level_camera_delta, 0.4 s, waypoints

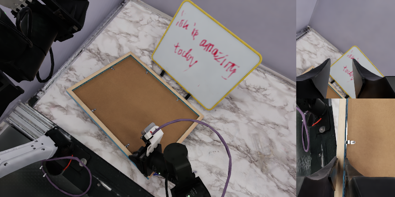R -40 645 25, -78 45 44, 62 46 64, 14. L -154 323 324, 22 5 97, 80 -59 -15, 40. Camera 771, 1 95 32, 100 -1 0

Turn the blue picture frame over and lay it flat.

R477500493532490498486 L486559502492504536495
